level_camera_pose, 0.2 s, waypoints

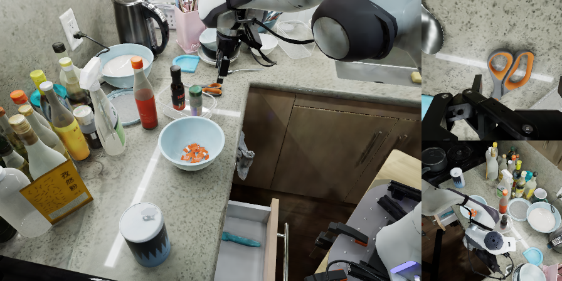R 28 593 846, -17 99 -2, 4 -1 -100, 88. Camera 666, 0 74 67, 100 0 0
R507648462483599498504499400088

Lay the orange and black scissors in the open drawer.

R505658462483599499503500400089
